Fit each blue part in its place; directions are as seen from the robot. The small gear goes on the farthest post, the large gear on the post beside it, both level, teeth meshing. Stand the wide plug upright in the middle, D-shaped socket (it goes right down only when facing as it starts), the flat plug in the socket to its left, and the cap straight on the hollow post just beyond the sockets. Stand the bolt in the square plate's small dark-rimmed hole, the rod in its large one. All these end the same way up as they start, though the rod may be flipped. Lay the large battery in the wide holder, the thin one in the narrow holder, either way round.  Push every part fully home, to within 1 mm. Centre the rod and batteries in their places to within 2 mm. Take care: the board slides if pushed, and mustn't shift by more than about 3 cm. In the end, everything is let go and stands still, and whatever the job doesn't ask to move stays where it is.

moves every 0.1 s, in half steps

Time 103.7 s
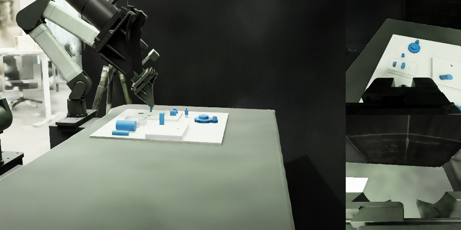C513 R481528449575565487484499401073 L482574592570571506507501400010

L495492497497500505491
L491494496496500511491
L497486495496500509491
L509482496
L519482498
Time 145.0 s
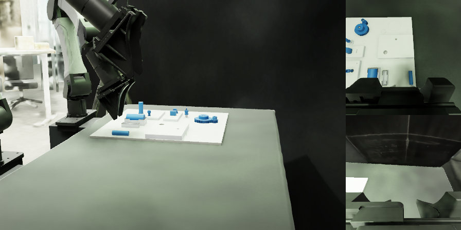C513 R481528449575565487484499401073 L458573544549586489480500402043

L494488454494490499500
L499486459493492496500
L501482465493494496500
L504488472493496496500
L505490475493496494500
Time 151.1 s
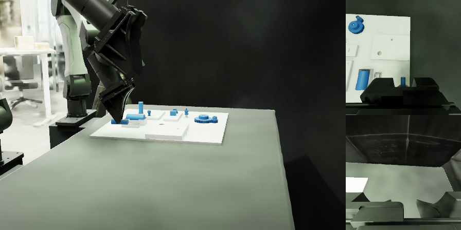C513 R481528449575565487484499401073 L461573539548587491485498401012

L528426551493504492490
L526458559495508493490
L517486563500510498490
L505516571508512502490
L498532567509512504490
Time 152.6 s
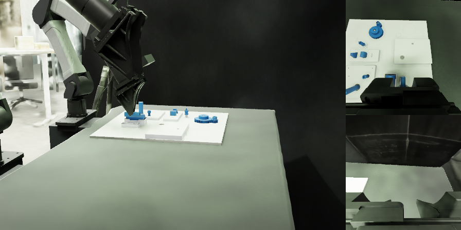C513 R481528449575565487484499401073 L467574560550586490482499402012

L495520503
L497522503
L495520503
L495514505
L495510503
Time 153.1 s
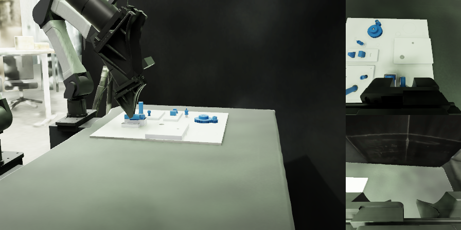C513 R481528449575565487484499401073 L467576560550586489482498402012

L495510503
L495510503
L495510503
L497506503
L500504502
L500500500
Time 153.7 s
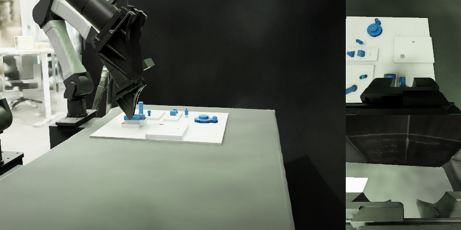C513 R481528449575565487484499401073 L466577560550586489482499402012

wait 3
L496506501503500503490
L489512504505498507490
L489512502505498507490
L489512502505500507490
L491512504505498507490
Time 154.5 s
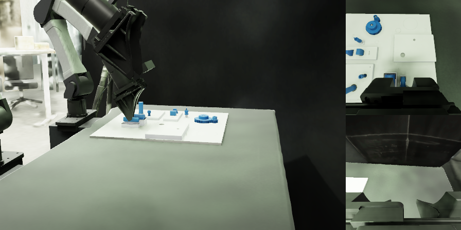C513 R481528449575565487484499401073 L466578561548587491482500402012

L491512504505498507490
L491512504505498507490
L491508502503500505490
L494504501
L496506499
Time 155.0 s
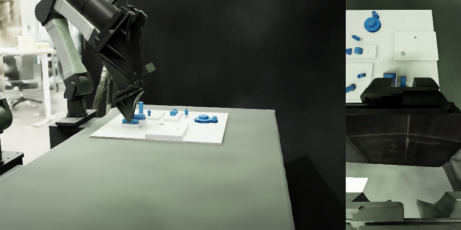C513 R481528449575565487484499401073 L465580561545589492482501402012

L498508500
L498510498
L501510496501500504490
L500508498
L500504498
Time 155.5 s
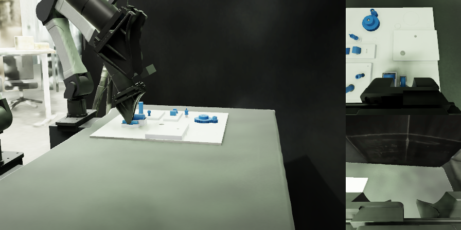C513 R481528449575565487484499401073 L465581561544589492481501402012

L500504498
L500504498
L500504498
L500504498
L500504498
L500504498
L500504498
L500504498
L505500497500498500490
L509494496498498498490
L508494493
L508494493
L507498495
L505502497500500500490
L503504497
L502506498502498502490
L502506498
L502504498
L502504498
L503504497
L502504498
L502504498
L502504498
L502504498
L503502497502500500514
L503502497500500500514
L507494495498498498513
L509488488493498494500
L514472483488498487500
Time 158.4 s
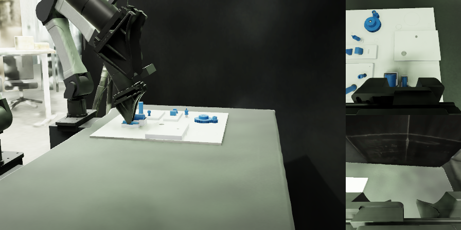C513 R481528449575565487484499401073 L466581561545589493481502402024

L518458481483498482500
L518446481481498475500
L518442481481498475500
L511444486487498483500
L504446491491500492500
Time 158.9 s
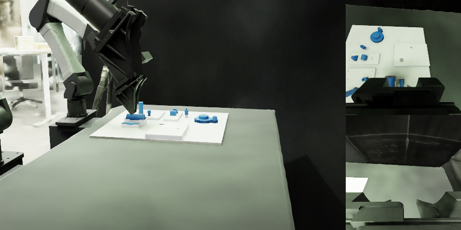C513 R481528449575565487484499401073 L468573559556581486481496402024

L489432494495500497500
L484404488491500492500
L477398485490498488500
L468408485491498486500
L475430491492494488500
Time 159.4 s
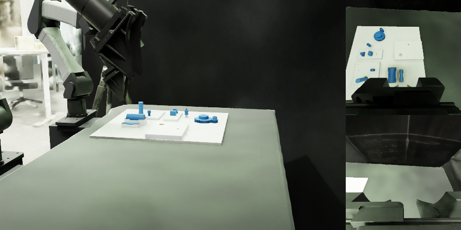C513 R481528449575565487484499401073 L459562561553583485479496402024

L485442495492492488500
L499454494492492490500
L506462493494494490500
L508468491496496491500
L508470493495496493500
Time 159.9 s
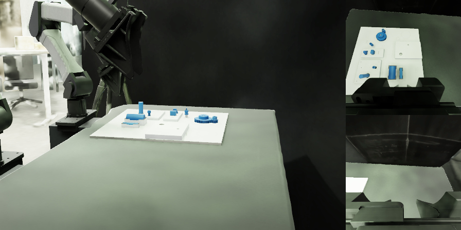C513 R481528449575565487484499401073 L457559561555582485481495402024

L508470493495498493500
L508470493495498493500
L508476493495498493500
L505488497
L502496498
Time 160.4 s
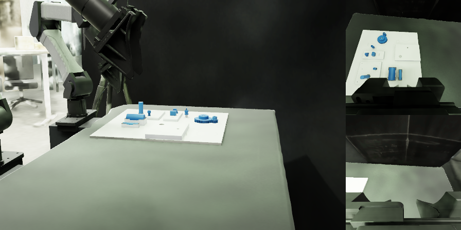C513 R481528449575565487484499401073 L458556560558580485482494402024

L500498500
hold
hold
hold
hold
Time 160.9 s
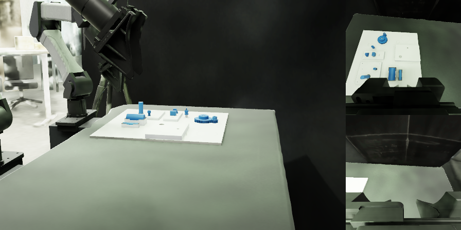C513 R481528449575565487484499401073 L458555560558580484482494402024

hold
hold
hold
hold
hold
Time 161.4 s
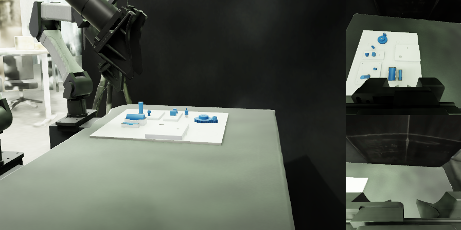C513 R481528449575565487484499401073 L458555560558580484482494402024

hold
hold
hold
hold
hold
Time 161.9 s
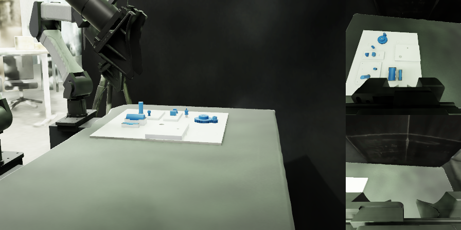C513 R481528449575565487484499401073 L458555560558580484482494402024

done
